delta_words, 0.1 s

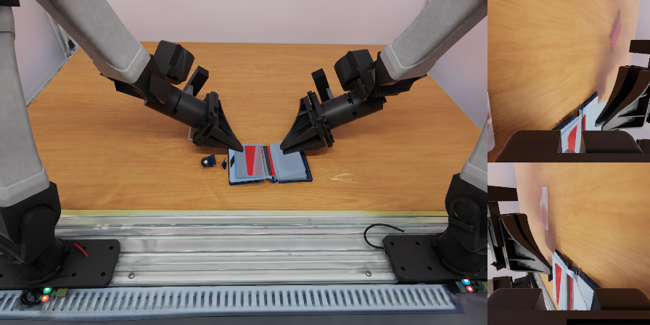R 96 391 426, -88 47 -4, 47 88 4, 12. L -4 397 432, 82 56 8, 56 -83 2, 0. Camera 425, 2 71 70, 100 -2 0

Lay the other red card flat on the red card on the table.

R right 2 down 7 near 7 tipnear 3 tipright 1 L right 3 down 13 near 10 tipnear 3 tipleft 1
